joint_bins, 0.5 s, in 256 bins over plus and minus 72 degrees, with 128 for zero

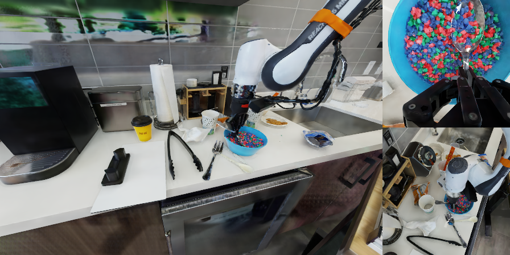R joints 8 24 17 -126 -14 151 28, 497 243 62, -1 1 -100, -10 99 1, 10. Camera 186 667 370, 74 -47 -49, -54 -84 0

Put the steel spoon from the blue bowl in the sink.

123 112 132 118 136 123 122 0
